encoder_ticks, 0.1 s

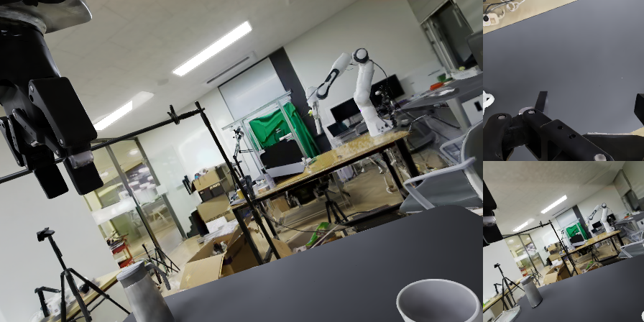R joints -10 -48 -18 -151 1 108 -7, 301 -119 434, 15 20 -97, 27 94 23, 84. Camera 119 -381 385, 94 35 0, 32 -84 -44
1932,1507,1844,335,2062,3275,1967,84

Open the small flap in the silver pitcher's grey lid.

1939,1511,1850,335,2067,3281,1971,44
